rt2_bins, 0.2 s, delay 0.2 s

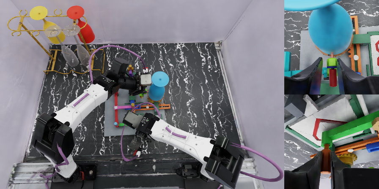R 219 -61 77, 13 -7 -99, 51 86 1, 15. L 375 -36 149, 6 -86 -51, -100 -2 -9, 25. Camera 73 -3 839, 37 -2 -93, -2 -100 1

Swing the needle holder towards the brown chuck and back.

0 128 128 128 128 128 128 255 127 134 136 126 126 130 183
